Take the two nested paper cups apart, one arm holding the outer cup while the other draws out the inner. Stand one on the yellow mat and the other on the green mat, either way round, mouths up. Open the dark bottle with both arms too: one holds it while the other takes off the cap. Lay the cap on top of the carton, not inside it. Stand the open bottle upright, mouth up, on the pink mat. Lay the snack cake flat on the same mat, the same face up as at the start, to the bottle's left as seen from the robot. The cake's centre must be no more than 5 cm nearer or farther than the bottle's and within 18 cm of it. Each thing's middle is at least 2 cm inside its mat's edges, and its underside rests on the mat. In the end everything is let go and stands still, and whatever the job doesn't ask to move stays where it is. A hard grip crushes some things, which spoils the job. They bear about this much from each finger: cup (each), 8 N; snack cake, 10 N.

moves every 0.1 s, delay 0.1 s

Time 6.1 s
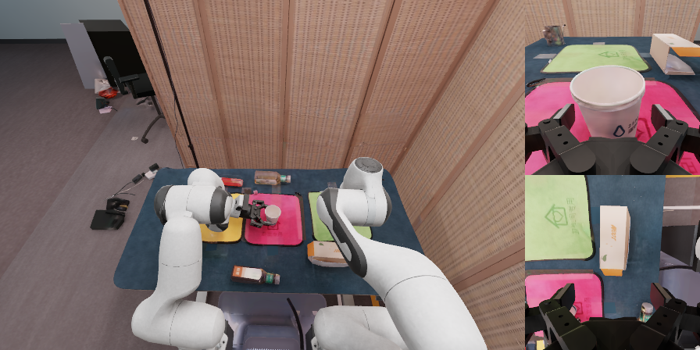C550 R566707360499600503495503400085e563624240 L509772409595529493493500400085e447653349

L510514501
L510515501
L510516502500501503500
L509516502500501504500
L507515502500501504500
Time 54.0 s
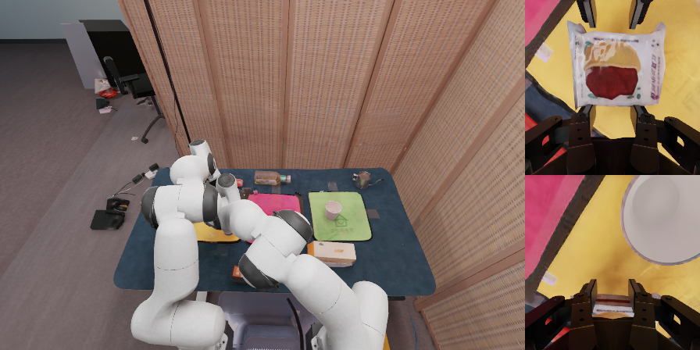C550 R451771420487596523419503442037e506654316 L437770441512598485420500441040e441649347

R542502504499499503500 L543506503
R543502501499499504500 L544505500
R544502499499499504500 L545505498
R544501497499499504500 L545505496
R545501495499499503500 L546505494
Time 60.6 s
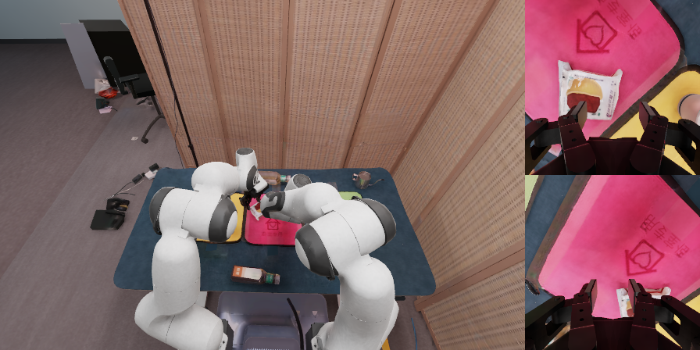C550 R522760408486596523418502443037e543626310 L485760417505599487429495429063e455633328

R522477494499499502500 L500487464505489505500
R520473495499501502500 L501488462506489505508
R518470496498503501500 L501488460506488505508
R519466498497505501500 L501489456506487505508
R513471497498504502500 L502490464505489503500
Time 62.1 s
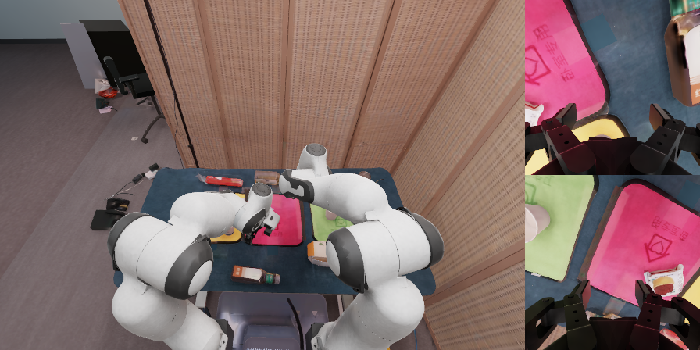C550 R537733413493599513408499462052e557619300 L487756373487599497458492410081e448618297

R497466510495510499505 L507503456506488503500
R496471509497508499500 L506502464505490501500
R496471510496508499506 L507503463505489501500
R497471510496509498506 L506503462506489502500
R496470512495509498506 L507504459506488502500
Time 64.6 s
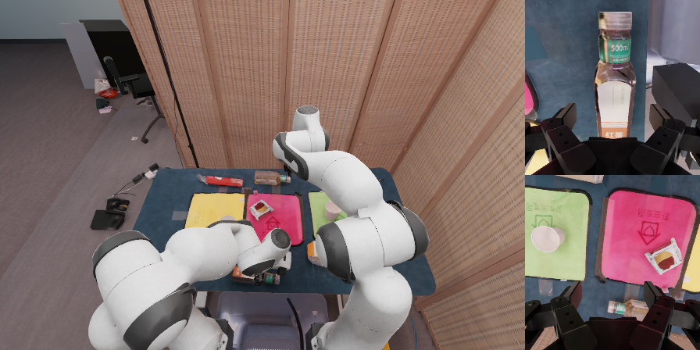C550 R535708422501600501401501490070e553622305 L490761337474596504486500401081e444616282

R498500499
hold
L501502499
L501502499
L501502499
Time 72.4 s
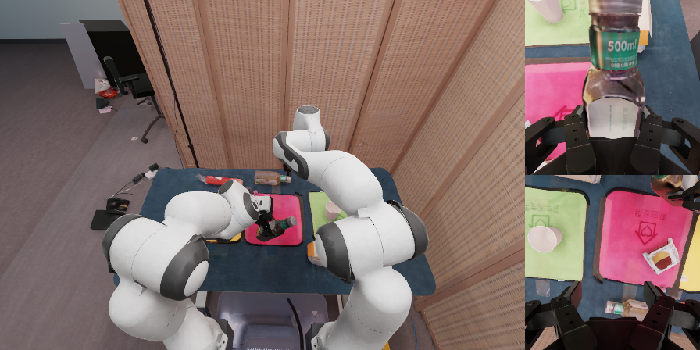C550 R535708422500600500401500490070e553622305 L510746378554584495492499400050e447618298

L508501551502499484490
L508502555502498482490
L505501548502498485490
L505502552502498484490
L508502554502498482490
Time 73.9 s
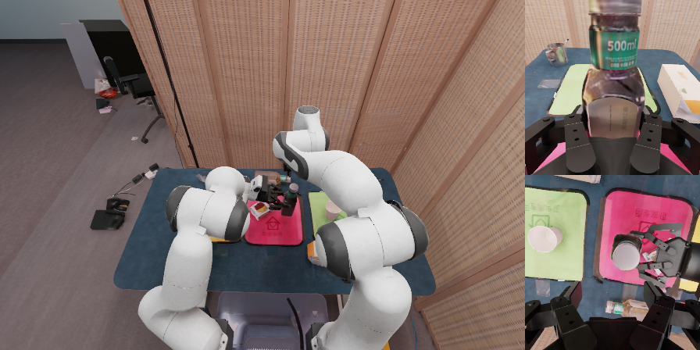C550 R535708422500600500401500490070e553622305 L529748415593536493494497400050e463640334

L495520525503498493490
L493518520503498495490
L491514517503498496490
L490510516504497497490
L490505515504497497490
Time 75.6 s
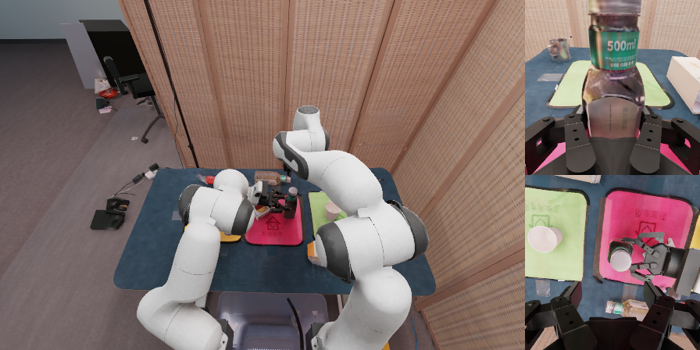C550 R535708422500600500401500490070e553622305 L531760419595530493494497400050e465652344

L490501512503498498490
L492501509502498499490
L496501505
hold
L502501499
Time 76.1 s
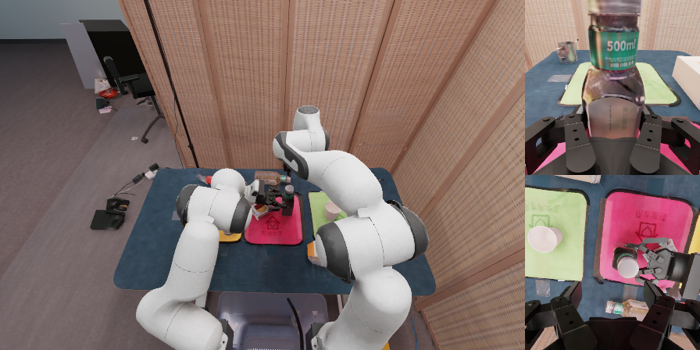C550 R535708422500600500401500490070e552622305 L528760422596528496496499400050e463653345

L502501498
L502501499
L502501499
L502501499
L501501499
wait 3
R493513500
R487527500
R485532500
R483540501
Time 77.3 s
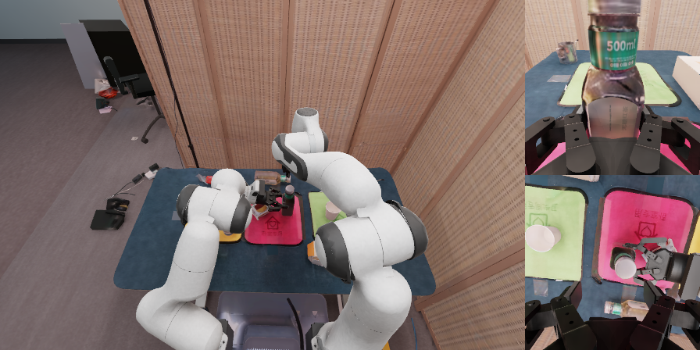C550 R533711421500600501401500489070e552622305 L528760422596528496496500400050e463653345

R482543502
R484537503
R488535503
R492530504499503501500
R495527504499503501500
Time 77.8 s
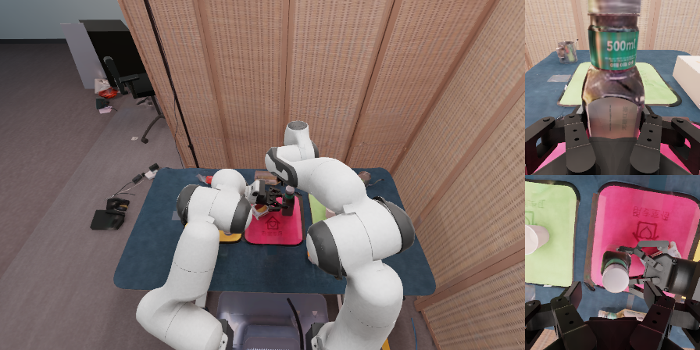C550 R529724421502600501401502487070e548624308 L528761422596528496496500400050e463653345

R496519504499503502500
R496517503499502502500
R496515503500502502500
R497512503500502502500
R497511503499502503500
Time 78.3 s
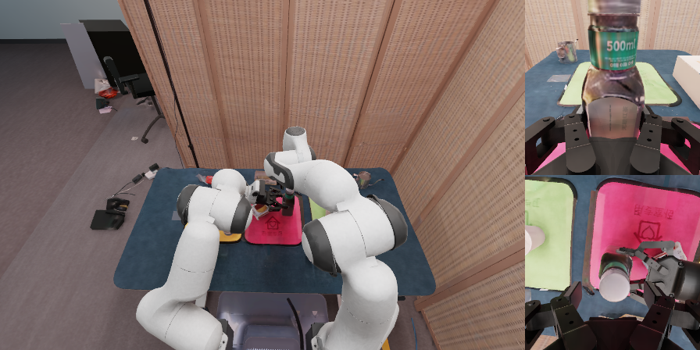C550 R528730421502600501401503488070e546625310 L528761422596528496496500400050e464653345

R497510503499502503500
R497509504499502502500
R497508504
R497507504499501502460
R497506504500501502460
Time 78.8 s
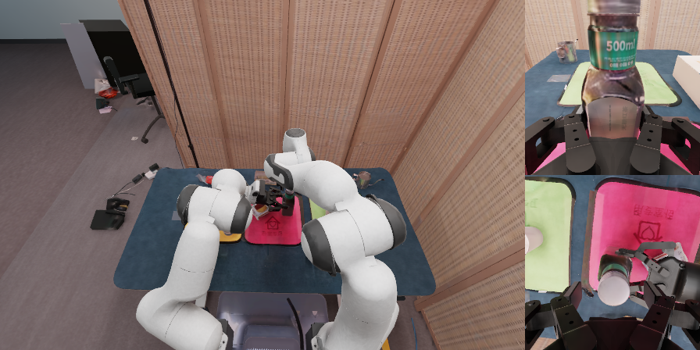C550 R528732420502600500401502489069e546625311 L528761422596528496496500400050e464653345

R497505505500502502460
R498505504500502502460
R499505504499501502461
R499505503499501502463
R499505503499501501463
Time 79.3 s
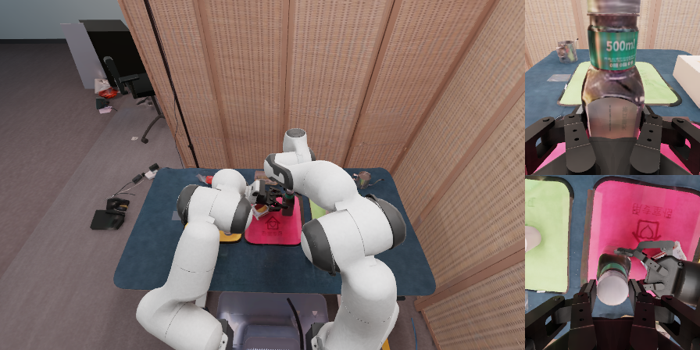C550 R528732421501600501401501489037e546625311 L528761422596528496496499400050e464653345

R499505503499501500463
R499505503
R499505503
R499504503
R499504503
R499504503500477500490
R499504503500454500490
R499504502500434500490
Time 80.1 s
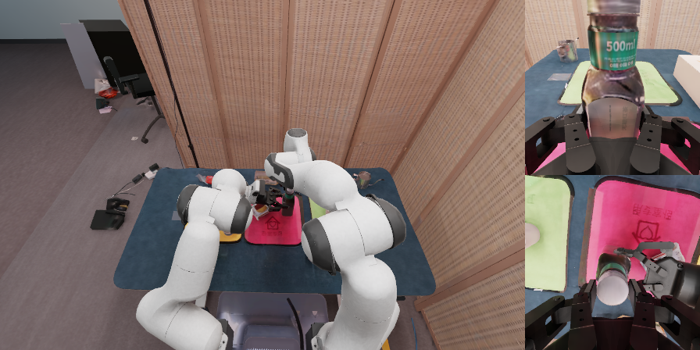C550 R528732421500600500402500480037e546626311 L528761422596529496496499400050e464653345

R499504501500426499490 L500499498
R500504500500422499490 L501499498
R500504499500421498490 L502498498
R500504498501420497490 L502498497
R500504497501419497490 L502498497
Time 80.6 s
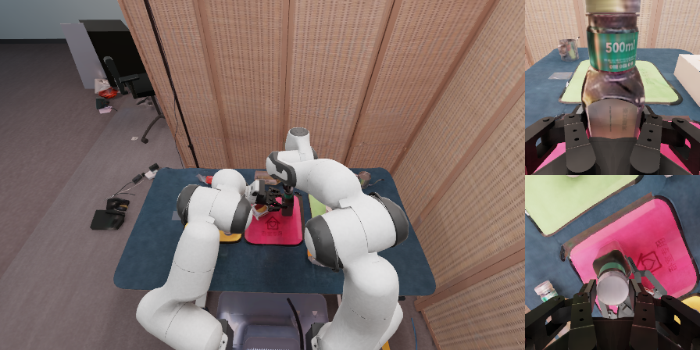C550 R528732422497600500458499409037e548626313 L528761423596529497497499400050e464653345

R500504496501421496490 L503498498
R500503496501442496490 L503498498
R501504495501441496490 L503498498
R502507494501435495490 L504498498
R503508493501425495490 L504498498
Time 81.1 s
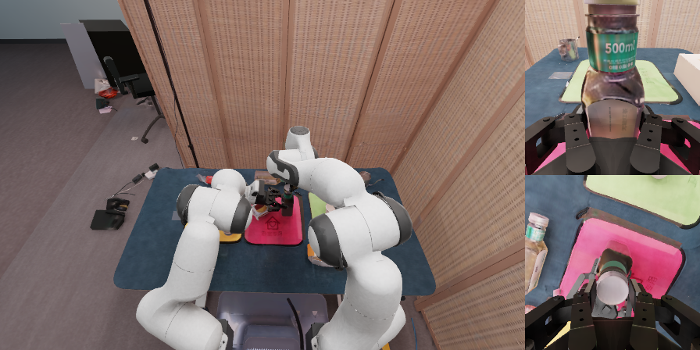C550 R527731423496600501540502409037e550626313 L527761422596529497497499400050e464653345

R503509493501421495490 L504498498
R504509493501420495490 L504497498
R505509493500442495490 L504497499
R505510492500465495490 L504497499
R506508492499482494490 L504497499
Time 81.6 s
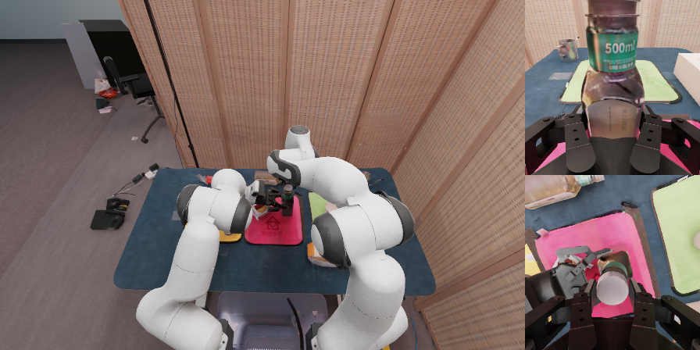C550 R526731424495600501595505470037e552626314 L527761422596529497496500400050e464653345

R506506492499490494490 L503497499
R506502492499493495490 L503498499
R506498492499494495490 L503498499
R506498492499494495490 L503498499
R505498492499494495490 L502498499
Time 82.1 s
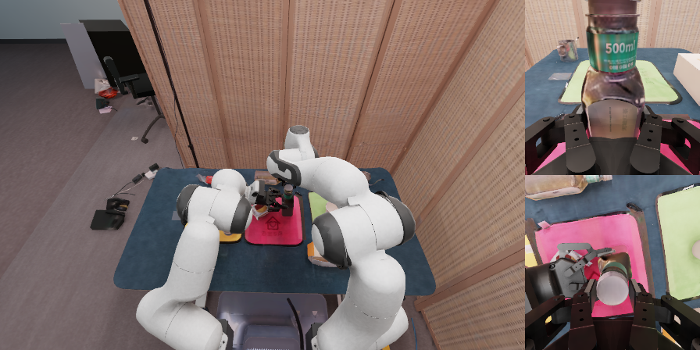C550 R527731424496600500597504478037e552626314 L528761422596529496496500400050e464653345

R505499493499495495490 L501498500
R504499493499495496490
R504499493500495496490
R503499494500495496490
R503499494500495496490
R503499494500495496490
R503499494500495496490
R503499494500495496490
R503499494500495496490
R503499494500495496490
R503499494500496496490
R503491494500496496490
R503483494500496496490
R506470490500499496490
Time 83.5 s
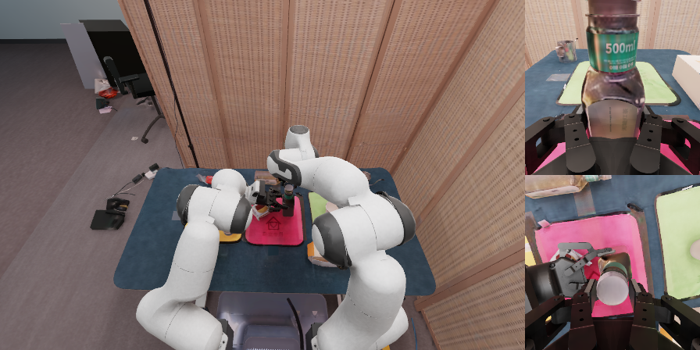C550 R527730423496600500598504479037e552625313 L528761421596528496496499400050e464653345

R509458486500502496490 L499499503
R518463477500510496490 L498501504
R525473468500517496490 L497504505
R532485459500521495490 L496505505501498502535
R537496453500523495490 L495506504500498502535
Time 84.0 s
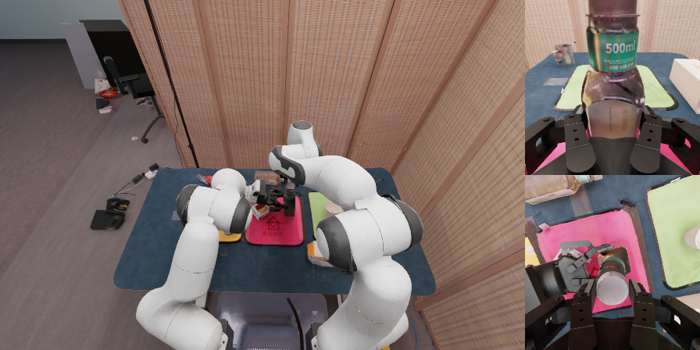C550 R529724420496600499594504467037e554623309 L529759421596527494494499400050e463653345

R539500451501524495490 L496506504500498502535
R538500452502524496490 L497505503500499501528
R538499453502524496490 L497507501500499502516
R537498453502524496490 L498509499500499502505
R536498454502525496490 L499510498
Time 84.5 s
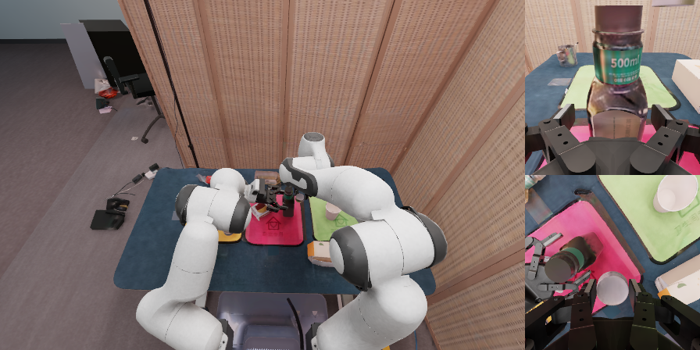C550 R540728407497600497578501438037e559619299 L528758422596527496495500400085e463652345

R535499454503525496490 L500508498
R535500454503524497490 L494505497
R535500454503524497490 L487502498
R535500454502524497490 L481498499
R534500454502524497490 L476495499
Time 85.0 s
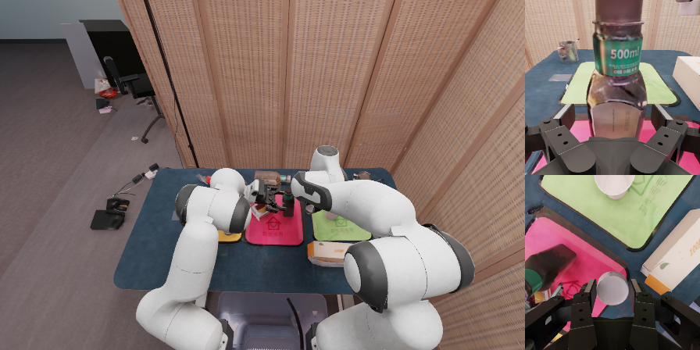C550 R550732394497600497552499415037e564617289 L527760422596529496497499400085e463652345

R534501454502524497490 L473491498
R533501455503524496490 L473488496
R533502455503524496490 L474483495
R532502455503524497490 L475480494501502498500
R531502455503523497490 L475476493501502498500
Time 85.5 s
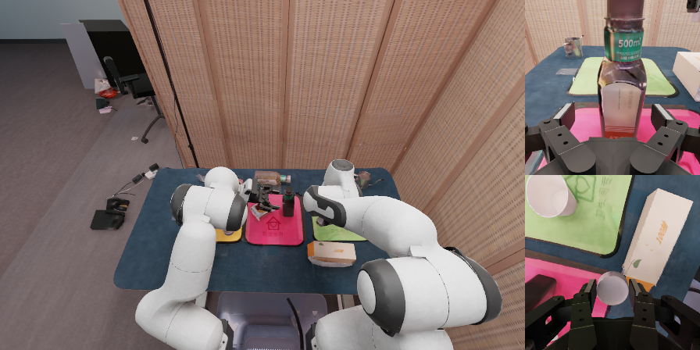C550 R561736381497600497520498402037e567616278 L518759424595530498498499400085e459651345

R531502455503523497490 L476475492501502498500
R531506455503523497490 L476473492
R528509457503522497490 L477474492
R521507466502516497490 L483478492
R513511475502509497490 L486482492
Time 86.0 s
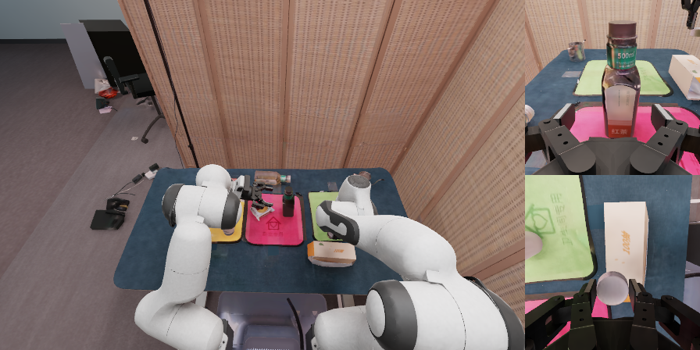C550 R571741367497600498487497401037e568616268 L510753425595530498498500400085e456648344

R507513484502504496490 L490485491
R505515489502501496490 L492487491
R504515490502500496490 L492487492
R505515492501499497490 L493487492
R506514493500499497490 L493487493
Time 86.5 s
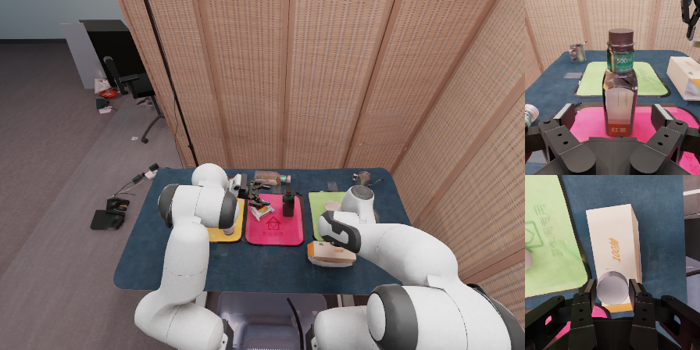C550 R573746363497600500479499402037e568616266 L507751425595530498498501400085e454646343

R506513495500499497490 L493488492
R506513496500499497490 L493488492
R506512496500499497490 L494489492
R505512495500499497490 L494489492
R504509495500499497490 L495489493
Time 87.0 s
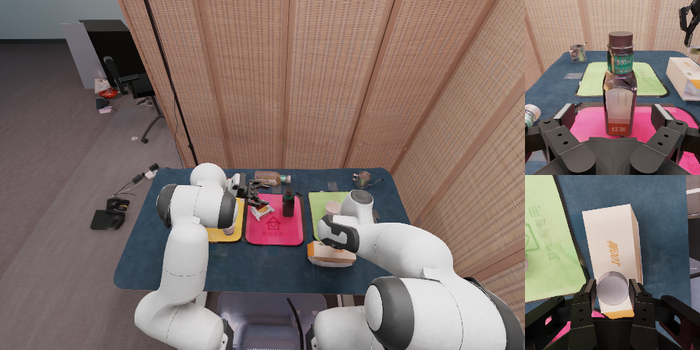C550 R574750363497600500478500403037e568616269 L506750425595530498498501400085e454645342

R504506495500498497490 L496490493
R504503496500498497490 L496490493
R504502496500498497490 L496491492
R504501496500498497490 L496491492
R504501496500498497490 L497492494
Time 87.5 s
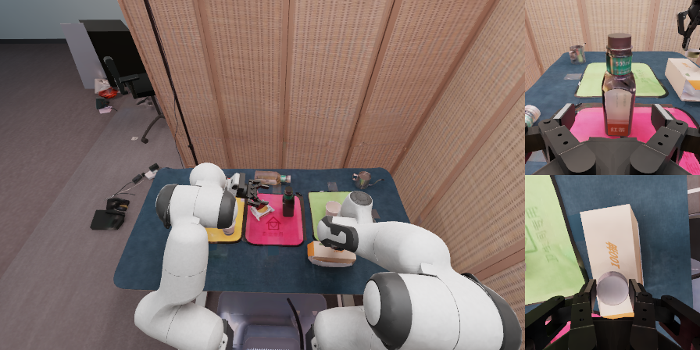C550 R574751362497600500477500403037e568616271 L505749424596529497497500400085e453645342

R503501496500498498490 L498494496
R501501497 L499497498
hold
R498499499
R497498500
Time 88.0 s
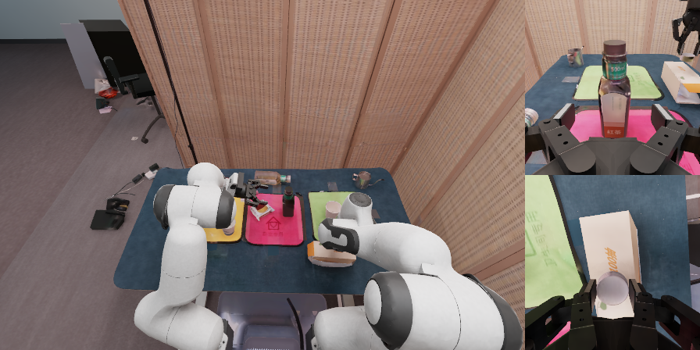C550 R575752361500600500479500402037e568616271 L504747423596528496496500400085e452644341

R497498500
R497498500
R498498500
R499498500
R500498500
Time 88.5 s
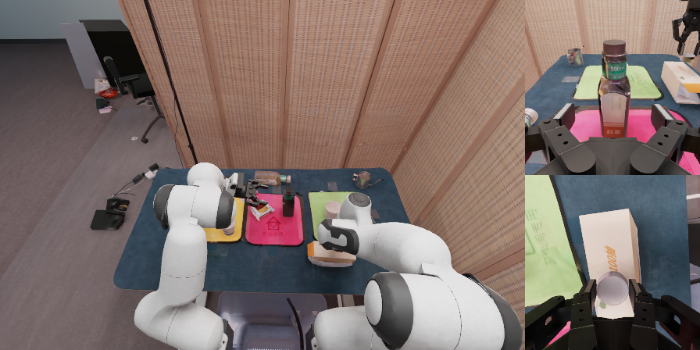C550 R575752361500600500479500402037e568616271 L504747423596528496496500400085e452644341

R500498500
R500498500
R501508500
R501516499
R501522498
R502525498
R502526499
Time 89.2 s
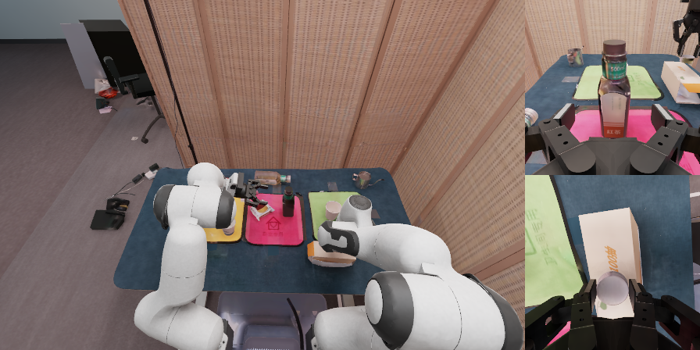C550 R575754361499600502478502402037e569616271 L504747423596528496496500400085e452644341

R502525501
R502523502497499499490
R502522502
R502518502
R502517502
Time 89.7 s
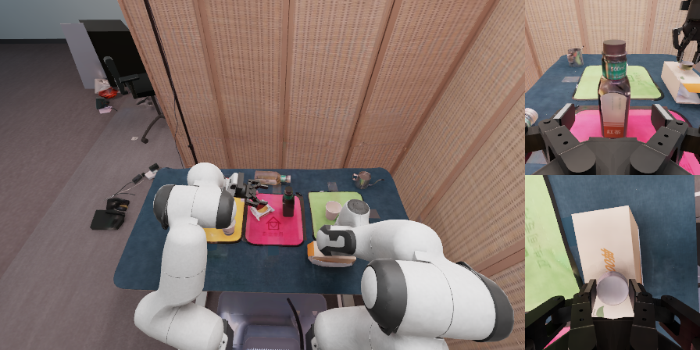C550 R575759360500600502478502402037e568616277 L504747423596528496496500400085e452644341

R502517503
R502516503
R502516503
R502514502
R502512502
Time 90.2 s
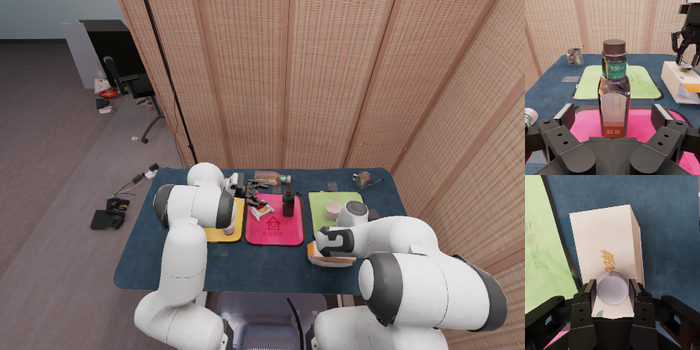C550 R575761360500600502479502402037e568616280 L504747423596528496496500400085e452644341

R502511502
R502510503
R502510503
R501509503
R501508503
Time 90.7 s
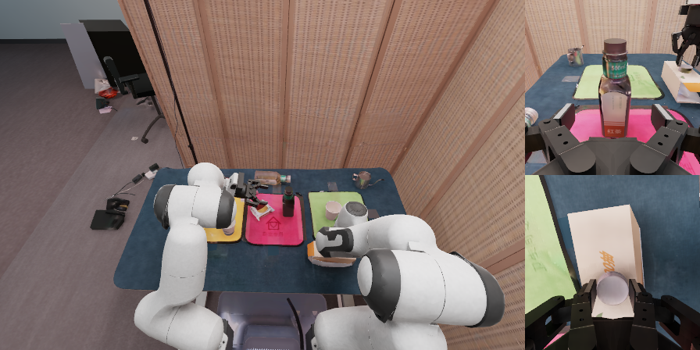C550 R575762360500600501479501402037e568616281 L504747423596528496496500400085e453644341

R501508503
R501508503
R501508503
R501508503
R501508503
R501508503
R501508503
R501508503
R501508503
R501508503498500500528
R501508503498500500528
R501508503498500500528
R501507503499500500520
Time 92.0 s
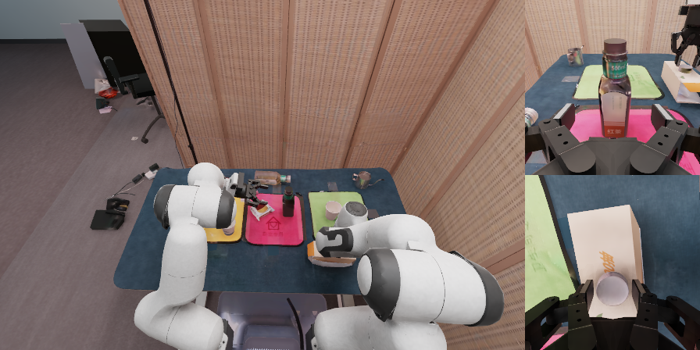C550 R575763360500600501479501402050e568616282 L504747423596528496496500400085e453644341

R500504503499499501508
hold
R499496501
R499495499
R499495498
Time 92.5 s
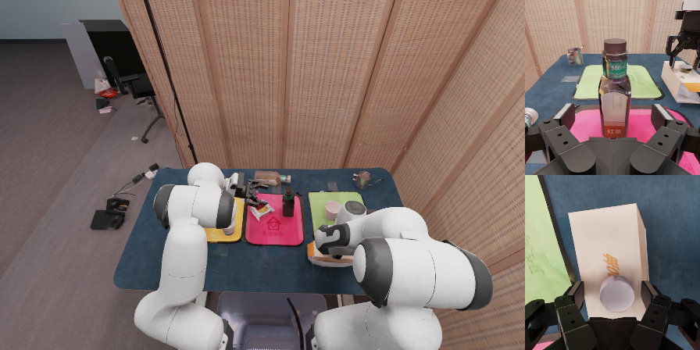C550 R575765362500600499479499402065e568616287 L504747423596528496496500400085e453644341

R499495497
R499495497
R499495497
R499488497
R499481497
R499467497
R500456497
R501446498
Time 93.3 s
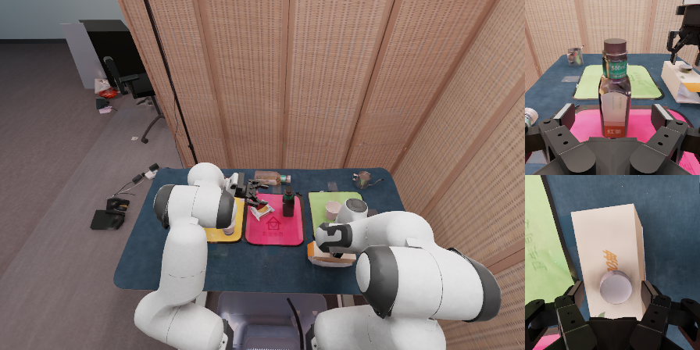C550 R575761361499600499479498402065e568616281 L504747423596528496496500400085e453644341

R503440499
R505455498502501498500
R507473498502501497500
R508490497501501496500
R509501496499501495500
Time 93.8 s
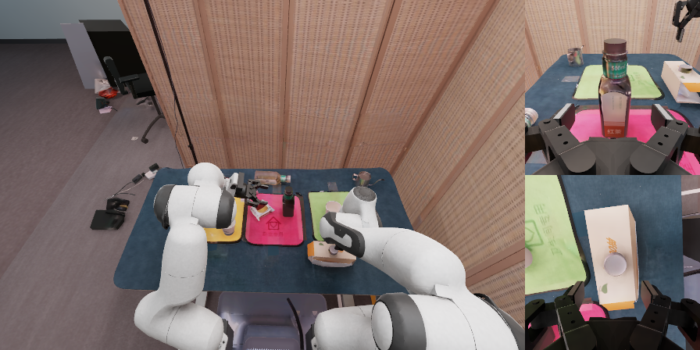C550 R573743362496600501480500402065e569617263 L504747423596528496496500400085e453644341

R509505496498501495500
R509505496498501495500
R508504497499502496500
R506503499499502497500
R503503500
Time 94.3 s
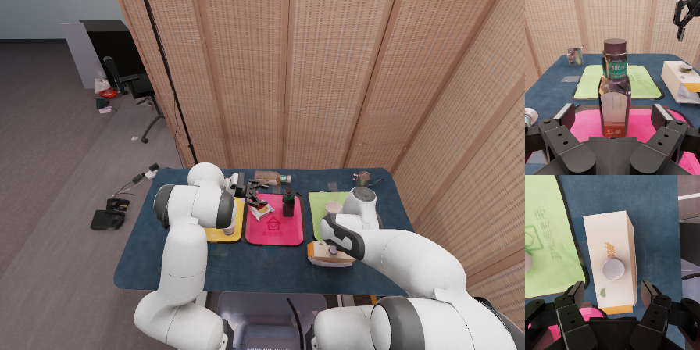C550 R575744361499600500480500402065e569617261 L504747423596528496496500400085e453644341

R501502502
R500502502
R500501502
R500501502
R500500502
